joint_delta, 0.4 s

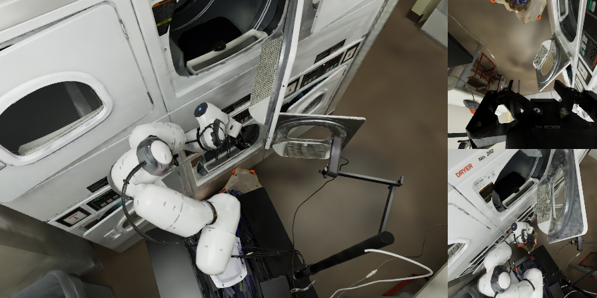R joints -126 -46 109 -144 16 158 77, 398 -296 1192, -16 -55 -82, 97 -26 -1, 88. Camera -165 44 2392, 41 -16 -90, -38 -92 -1

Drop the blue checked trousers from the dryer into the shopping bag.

R612509406470469484475500
